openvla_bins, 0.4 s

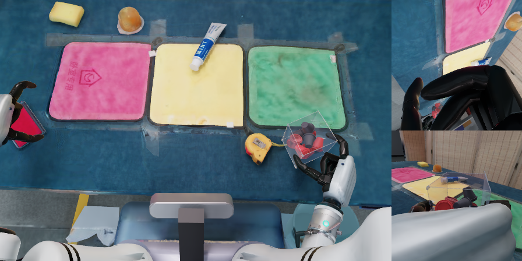R 276 44 793, -52 -73 44, 84 -53 11, 87, tips -13 78 142, -19 150 150, -26 80 93, -40 82 78, -56 82 70. L -357 -38 746, 57 -13 81, -8 -99 -10, 101, tips 17 70 144, 29 160 145, 28 79 83, 42 83 73, 66 79 80. Camera 874, -2 -41 -91

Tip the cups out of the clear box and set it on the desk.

75 103 118 136 156 52 149 128 128 128 128 128 128 128 128 128 128 128 128 128 128 128 128 128 128 128 128 128 255 128 128 128 128 128 128 128 128 128 128 128 128 128 128 128
